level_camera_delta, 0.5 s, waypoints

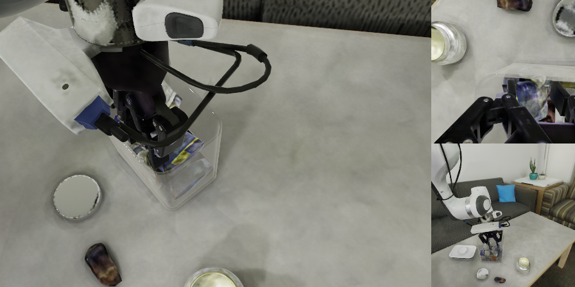R -84 459 230, 0 97 -26, -65 20 73, 46. Camera 579, -1 89 45, 100 1 0

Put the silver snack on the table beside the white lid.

R503516498500500500501
